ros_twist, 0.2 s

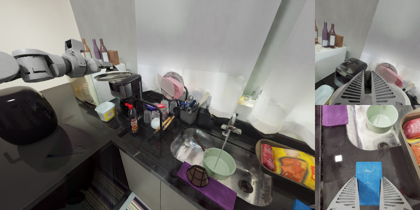R 226 -598 230, 24 21 -95, 65 -76 0, 65. L 742 263 707, 91 -31 -27, -24 -93 27, 16. Base. Camera 60 25 894, 84 -2 -54, -3 -100 -1

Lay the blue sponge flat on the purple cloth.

right_twist: {linear: {x: 0.000, y: 0.000, z: 0.060}, angular: {x: 0.01, y: 0.01, z: 0.00}}
right_gripper: {position: 0.063}
left_twist: {linear: {x: 0.000, y: 0.000, z: 0.000}, angular: {x: 0.00, y: 0.00, z: 0.00}}
left_gripper: {position: 0.000}
cmd_vel: {linear: {x: 0.000, y: 0.000}, angular: {z: 0.00}}
